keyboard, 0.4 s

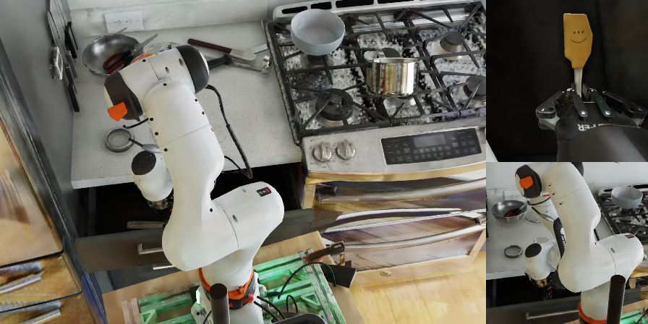R -198 1535 982, 16 98 10, -7 11 -99, 24. Camera 1381, 0 78 62, 100 0 0

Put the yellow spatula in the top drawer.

> f6 x23
